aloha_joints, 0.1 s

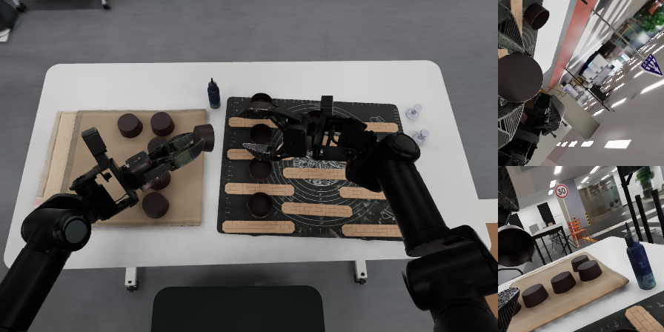R joints -38 -21 28 -52 -142 64 -28, 519 5 165, 23 94 -26, -40 -16 -90, 84. L joints -8 35 -21 -92 69 19 -37, 496 85 171, 54 -84 2, -62 -38 69, 57. Camera 152 -1 854, 38 -3 -93, -2 -100 2
[-0.142, 0.618, -0.360, -1.600, 1.202, 0.338, -0.645, 0.61, -0.665, -0.374, 0.493, -0.902, -2.485, 1.111, -0.485, 0.90]

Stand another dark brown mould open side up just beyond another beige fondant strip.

[-0.118, 0.538, -0.356, -1.565, 1.234, 0.274, -0.710, 0.51, -0.613, -0.333, 0.475, -0.887, -2.583, 1.118, -0.470, 0.90]
